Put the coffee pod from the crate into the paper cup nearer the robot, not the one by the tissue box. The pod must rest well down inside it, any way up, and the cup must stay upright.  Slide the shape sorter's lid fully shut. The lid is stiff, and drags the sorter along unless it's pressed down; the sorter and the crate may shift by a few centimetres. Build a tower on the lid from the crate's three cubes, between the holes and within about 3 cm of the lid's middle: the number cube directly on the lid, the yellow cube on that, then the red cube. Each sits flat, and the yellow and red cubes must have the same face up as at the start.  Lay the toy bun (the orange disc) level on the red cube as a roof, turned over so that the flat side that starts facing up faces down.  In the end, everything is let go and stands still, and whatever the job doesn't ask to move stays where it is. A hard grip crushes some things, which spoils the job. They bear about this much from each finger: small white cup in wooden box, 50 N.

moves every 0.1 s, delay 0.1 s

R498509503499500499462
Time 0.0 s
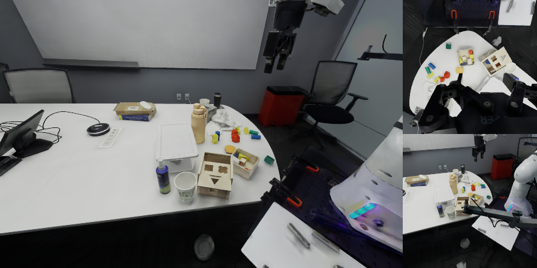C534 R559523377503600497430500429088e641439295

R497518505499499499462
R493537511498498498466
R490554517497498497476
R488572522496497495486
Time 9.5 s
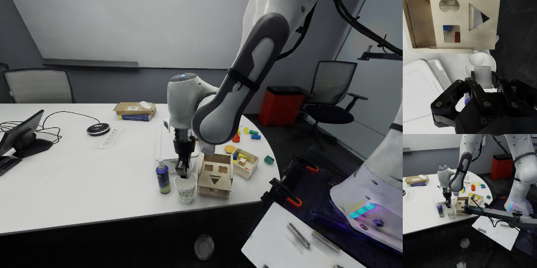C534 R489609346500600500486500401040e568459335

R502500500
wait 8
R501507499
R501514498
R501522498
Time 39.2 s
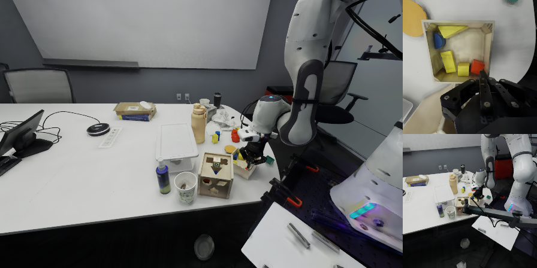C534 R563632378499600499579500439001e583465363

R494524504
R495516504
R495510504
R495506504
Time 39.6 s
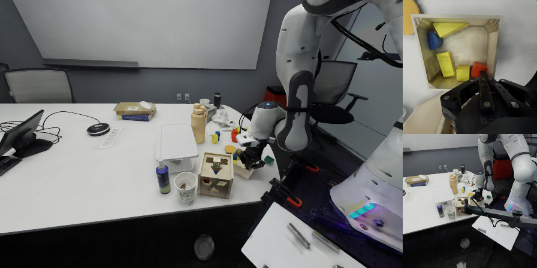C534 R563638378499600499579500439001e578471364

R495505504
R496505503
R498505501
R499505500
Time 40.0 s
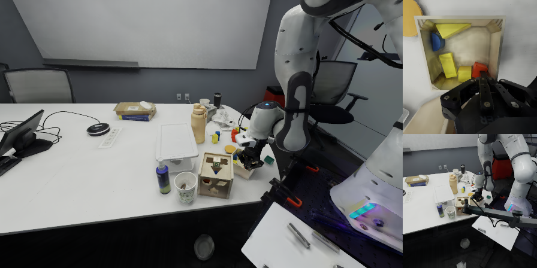C534 R562639379499600500578501438001e577472364

R500504499
R501504499
R501504499
R501504499
R501504499
R501504499
R501504499
R501504499
R501504499
R503507501
R505510502
R508510506
R511510510
R514510514
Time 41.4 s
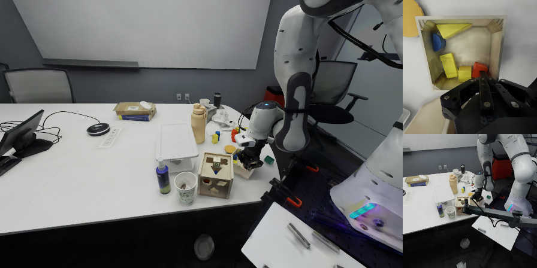C534 R562639379499600501578501437001e576472363

R516510516
R519510517
R520510515498497498500
R521510514498497498500
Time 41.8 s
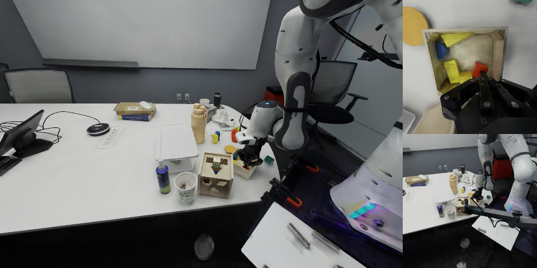C534 R563639384498600502577503436001e578472365

R521510512498497498500
R521510511498497497500
R521510510497496497500
R518510505497496497500
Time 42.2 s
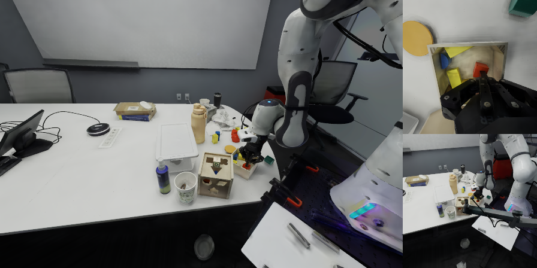C534 R566639389498600502576503436001e581472368

R516510502497497497500
R515501498498497497500
R513492493498497496500
R506475490498497496540
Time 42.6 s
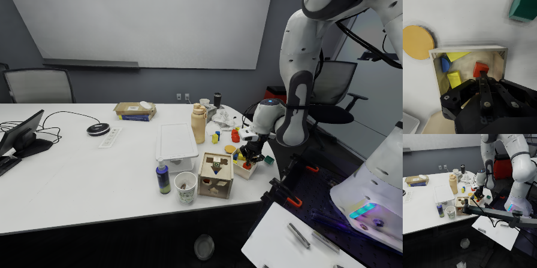C534 R567639390497600502577504436001e584472370

R499458488498497497540
R482451487498498498540
R470448488499499499535
R472463490500499499526
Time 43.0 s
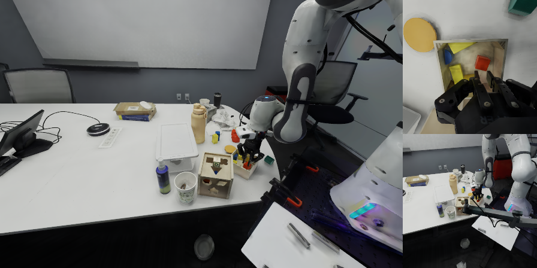C534 R562633388499600500577501436029e588467368

R478480490500501498516
R491490491500501498506
R499494494
R503494498
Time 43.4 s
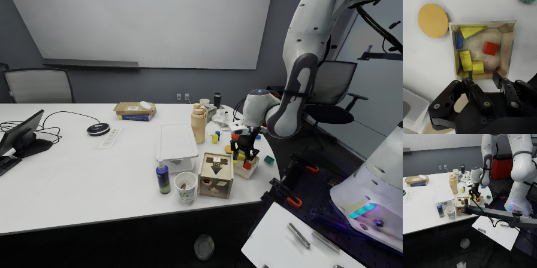C534 R554628385498600500577501436050e590463365

R505494500
R506494500
R506494500
R505494501
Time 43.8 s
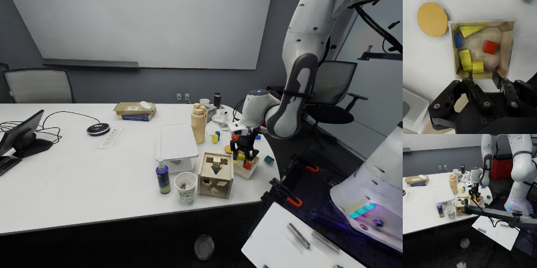C534 R554629385499600500577501436049e589463365

R504494501
R502493501
R502494500
R502495499
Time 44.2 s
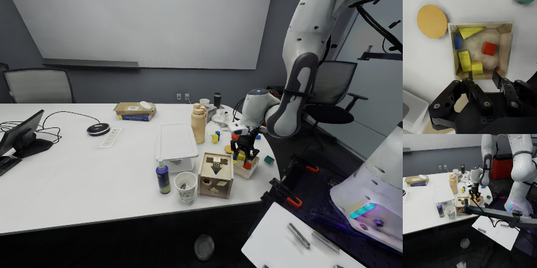C534 R554628385500600500577500436049e590462365

R502497497
R501499497
R500500498
hold
